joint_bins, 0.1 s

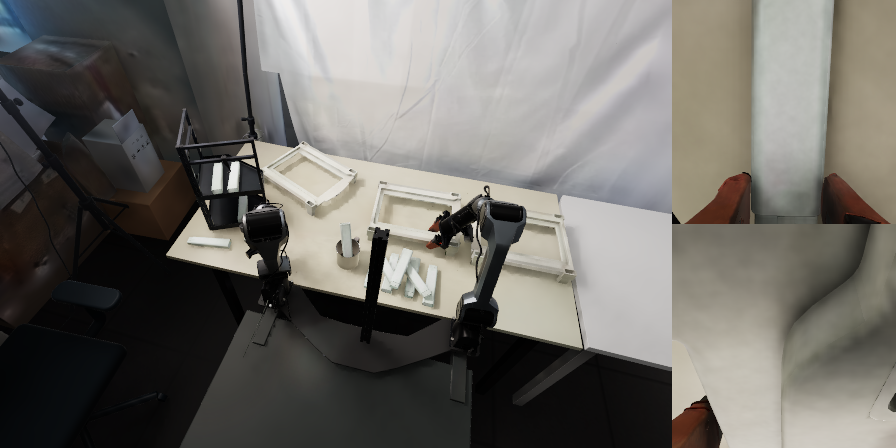R joints 4 113 -62 41 52 64, 330 -169 42, -1 50 -86, -100 -1 1, 64. L joints 29 70 -17 5 39 -35, 118 379 45, 6 12 -99, 85 -52 -1, 31. Camera -542 -38 1048, 64 17 -75, 25 -97 0

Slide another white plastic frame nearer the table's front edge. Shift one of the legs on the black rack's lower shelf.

128 128 128 128 128 128 62 127 131 131 129 122 126 0
